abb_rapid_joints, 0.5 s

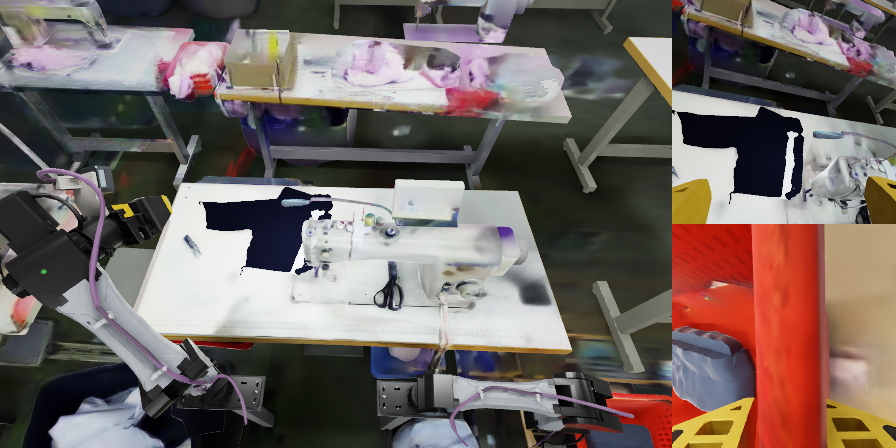R joints -94 159 64 44 19 88, -87 -695 112, -38 -57 -73, 3 78 -62, 23. L joints 50 77 123 -92 57 16, 234 310 802, 88 -25 -39, -9 -91 40, 75. Camera -135 -45 1306, 56 2 -83, 4 -100 0
T_ROB_R: MoveAbsJ [-93.9,158.8,64.1,43.9,19.5,88.2], vmax, fine, tool0;
T_ROB_R: g_MoveTo 23.1;
T_ROB_L: MoveAbsJ [49.9,76.5,122.9,-92.3,57.5,15.6], vmax, fine, tool0;
T_ROB_L: g_MoveTo 74.8;

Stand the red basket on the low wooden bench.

T_ROB_R: MoveAbsJ [-94.0,159.3,63.9,42.2,18.3,87.9], vmax, fine, tool0;
T_ROB_R: g_MoveTo 84.7;
T_ROB_L: g_MoveTo 75.4;
